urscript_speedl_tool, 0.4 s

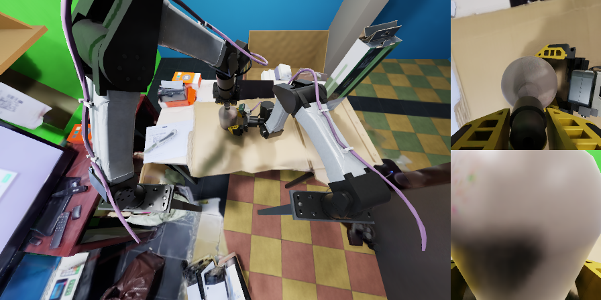R 20 594 445, -97 14 19, 19 1 98, 89. L -3 458 438, 2 96 28, 99 2 -12, 30. Camera 640, -2 91 42, 100 2 0

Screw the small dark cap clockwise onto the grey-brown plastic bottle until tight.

speedl(in_tool([0.000, 0.000, 0.000, 0.00, 0.00, 0.00]), a=5) # right
rq_move(121) # right
speedl(in_tool([-0.006, 0.000, 0.023, 0.00, 0.00, 0.00]), a=5) # left
rq_move(255) # left
